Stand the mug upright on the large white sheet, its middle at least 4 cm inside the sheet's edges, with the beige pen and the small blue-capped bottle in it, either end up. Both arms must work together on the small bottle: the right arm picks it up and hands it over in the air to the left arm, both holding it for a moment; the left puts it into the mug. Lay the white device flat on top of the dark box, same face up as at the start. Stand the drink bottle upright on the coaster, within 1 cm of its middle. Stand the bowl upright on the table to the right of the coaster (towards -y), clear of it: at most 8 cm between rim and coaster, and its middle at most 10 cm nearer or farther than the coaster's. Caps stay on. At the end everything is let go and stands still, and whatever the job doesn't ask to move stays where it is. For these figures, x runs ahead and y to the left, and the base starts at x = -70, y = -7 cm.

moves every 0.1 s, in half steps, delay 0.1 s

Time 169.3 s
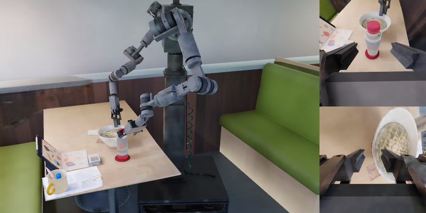C520 R427710725514585449479453414039e458612826 L452688643463564567587499549073e538586555 E500554

R493454528
R493450522
R498450510
R498452504
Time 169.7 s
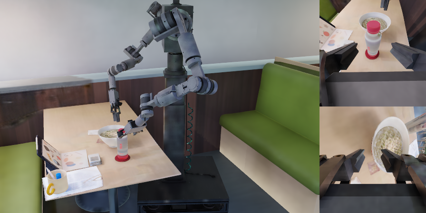C520 R426700729515585449479453414039e456612833 L452688643463564567587499549073e538586555 E500554

R498454500
R498474502
R500496502
hold
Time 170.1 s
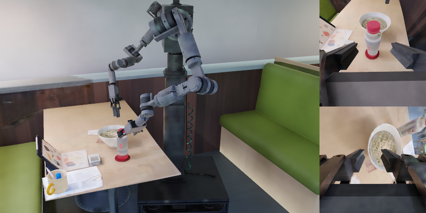C520 R426693729515585449479453414039e455612835 L452688643463564567587499549073e538586555 E500554

hold
hold
hold
hold
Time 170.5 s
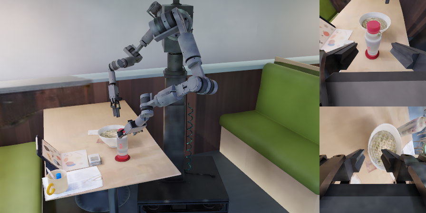C520 R426693729515585449479453414039e455612835 L452688643463564567587499549073e538586555 E500554

hold
hold
hold
hold
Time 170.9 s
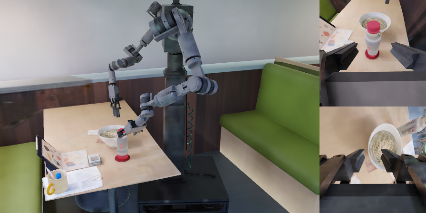C520 R426693729515585449479453414039e455612835 L452688643463564567587499549073e538586555 E500554

hold
hold
hold
hold
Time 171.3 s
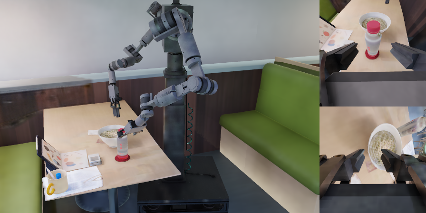C520 R426693729515585449479453414039e455612835 L452688643463564567587499549073e538586555 E500554

done
